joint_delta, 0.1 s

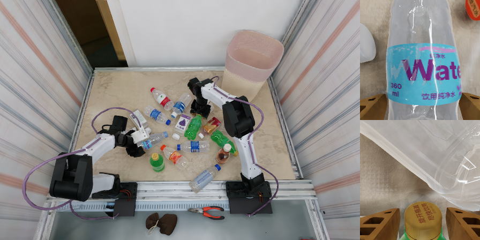R joints 27 132 106 -65 -1 52, 389 -104 30, -2 0 -100, -43 -90 1, 41. L joints -9 74 29 -29 24 51, 216 205 38, 20 -43 -88, -90 -43 0, 65. Camera -166 0 962, 49 0 -87, -1 -100 -1

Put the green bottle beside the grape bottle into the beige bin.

R500503502505502500492 L499501501507494495492
